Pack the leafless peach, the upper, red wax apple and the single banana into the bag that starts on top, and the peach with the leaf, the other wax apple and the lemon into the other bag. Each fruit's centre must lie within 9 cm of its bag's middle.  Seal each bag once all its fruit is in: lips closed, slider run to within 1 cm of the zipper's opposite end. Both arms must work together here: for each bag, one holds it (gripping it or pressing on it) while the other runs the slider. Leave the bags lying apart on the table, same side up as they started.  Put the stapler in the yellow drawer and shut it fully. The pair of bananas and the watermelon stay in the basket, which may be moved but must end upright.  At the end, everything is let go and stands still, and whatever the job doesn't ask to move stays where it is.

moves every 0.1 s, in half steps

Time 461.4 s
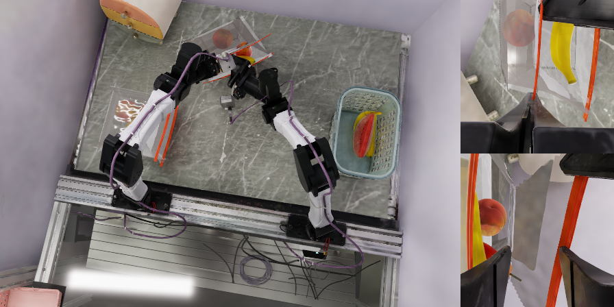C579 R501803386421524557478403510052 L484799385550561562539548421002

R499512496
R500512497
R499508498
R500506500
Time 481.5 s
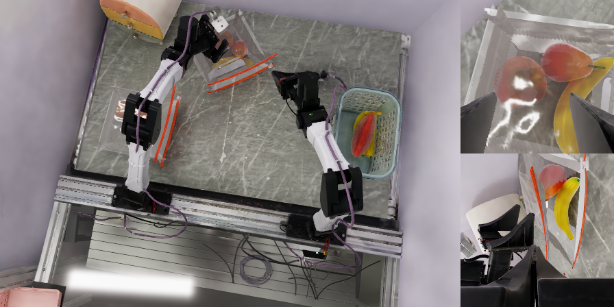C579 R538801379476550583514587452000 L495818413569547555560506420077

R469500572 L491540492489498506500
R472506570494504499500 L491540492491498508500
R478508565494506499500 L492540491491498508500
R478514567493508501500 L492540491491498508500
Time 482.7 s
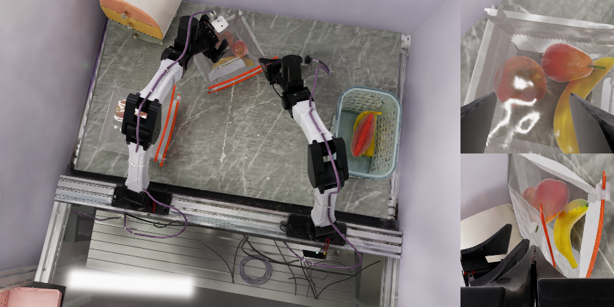C579 R529814394475552582515585450000 L495818413569547555560506420077

R520554499504508502500 L491538492491498508500
R518570500501508502500 L491540492491498508500
R518590500497508500500 L492540491491498508500
R517592505496508501500 L492538491491498508500
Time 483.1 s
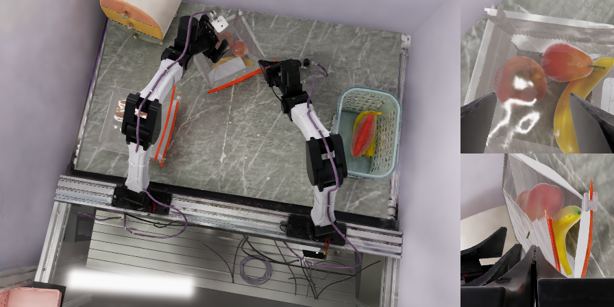C579 R529820395475550583515587453000 L495818413569547555560506420077

R517590505496508501500 L491538492491498508500
R528560480496508501500 L491538492491498508500
R539534456496508501500 L492538491491498508500
R549512440498504501514 L491538492491498508500
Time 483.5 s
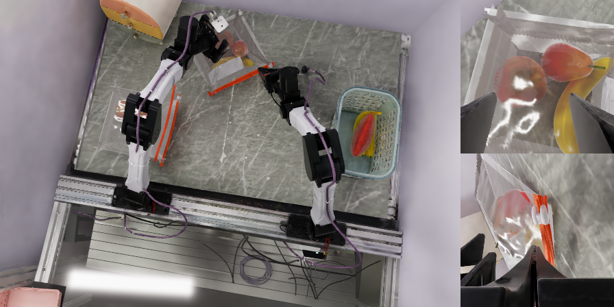C579 R530831391475553581515585450001 L495818413569547555560506420077

R555480444504502502508 L492538491491498508500
R546460465510500502507 L492538491491498508500
R549456484518492506512 L492538491491498508500
R545468492521486506516 L492538491491498508500
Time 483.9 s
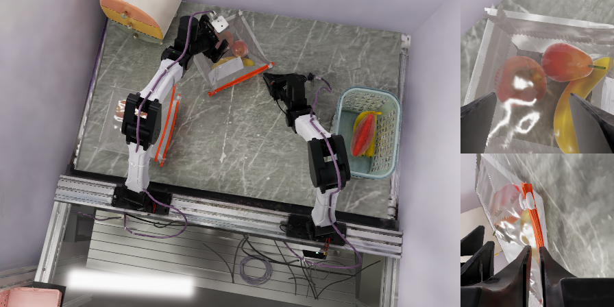C579 R535829386473550582514587452016 L495818413569547555560506420077

R542484489518484506512 L492538491491498508500
R539488491517484505524 L491538492491498508500
R531490493515482503523 L491538492491498508500
R526496494515482503516 L492538491491498508500
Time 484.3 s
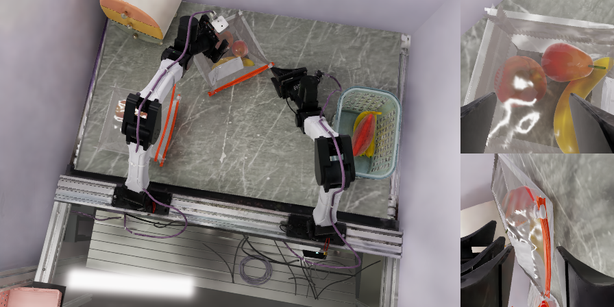C579 R541825387467541585513591461045 L495818413569547555560506420077

R524506491513482503500 L492538491491498508500
R524518491510484502500 L491538492491498508500
R524526488504484502500 L491538492491498508500
R521526488501488502500 L491538492491498508500
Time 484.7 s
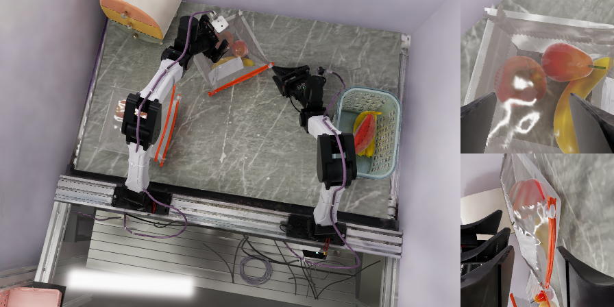C579 R542824387459535584515594468045 L495818413569547555560506420077

R518522488500494500500 L491538492491498508500
R512518490 L491538492491498508500
R514518491 L492538491491498508500
R512522490 L491538492491498508500
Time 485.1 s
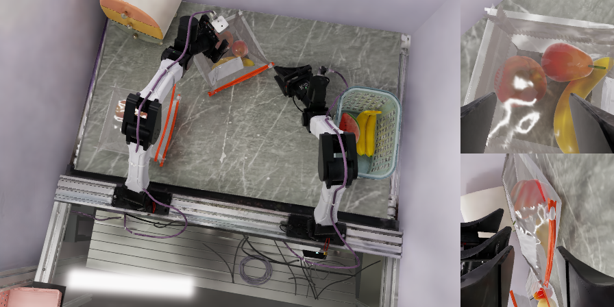C579 R543824387458534584515594470045 L495818413569547555560506420077

R512524490 L492538491491498508500
R512524490 L492538491491498508500
R508522491 L491538492491498508500
R507512496 L491538492491498508500
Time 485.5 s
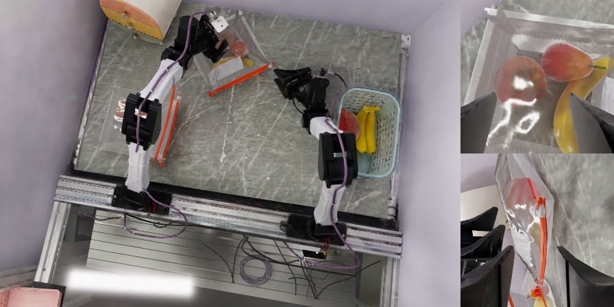C579 R543827386457535583515594468045 L495818413569547555560506420077

R504502499 L491538492491498508500
L491538492491498508500
L492538491491498508500
L492538491491498508500
R493504511 L492538491491498508500
R489508522 L491538492491498508500
R485512533 L491538492491498508500
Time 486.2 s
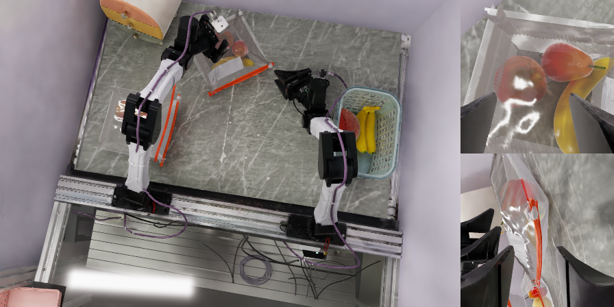C579 R544830386458537583515593466045 L495818413569547555560506420077

R485506545 L492538491491498508500
R481492549 L492538491491498508500
R478484546 L491538492491498508500
R476486537 L491538492491498508500
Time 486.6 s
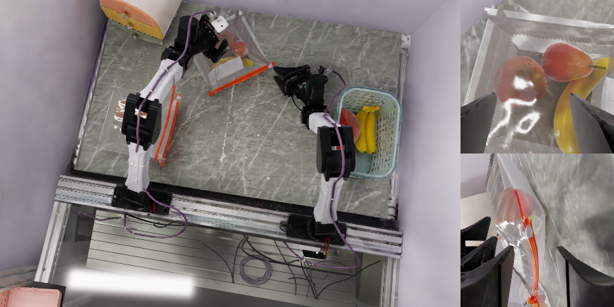C579 R543832391457536583515593467045 L495818413569547555560506420077

R475490533503500500495 L492538491491498508500
R476492530500500500495 L492538491491498508500
R477492526 L491538492491498508500
R477492526 L492538491491498508500
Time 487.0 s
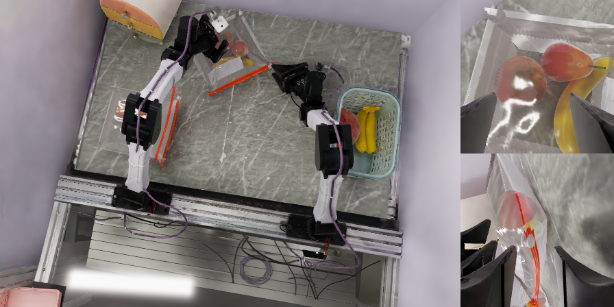C579 R542833393457536583516593468041 L495818413569547555560506420077

R477492526 L491538492491498508500
R479492525 L492538491491498508500
R482490520 L492538491491498508500
R484488515 L491538492491498508500
